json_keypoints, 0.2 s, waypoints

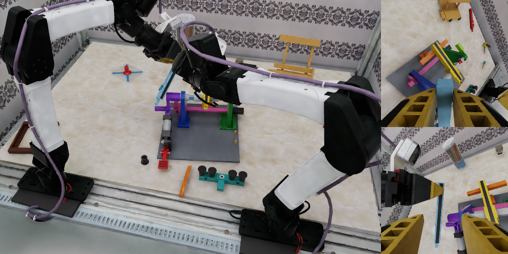R 274 -14 261, 81 44 -39, 17 -81 -56, 47. L 351 45 226, 20 -68 -70, -49 -69 53, 18. Camera -433 -181 755, 69 17 -70, 23 -97 -1
{"right": {"points": [176.7, -66.7, 307.4, 268.1, 13.4, 279.6, 279.7, -41.2, 242.0]}, "left": {"points": [326.9, 127.0, 310.7, 341.4, 31.9, 236.6, 359.9, 58.0, 216.3]}}

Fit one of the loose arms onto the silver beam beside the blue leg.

{"right": {"points": [174.5, -64.9, 304.1, 266.9, 14.7, 278.2, 278.2, -39.8, 239.6]}, "left": {"points": [331.9, 110.6, 336.4, 349.9, 13.1, 268.1, 361.8, 25.0, 257.2]}}
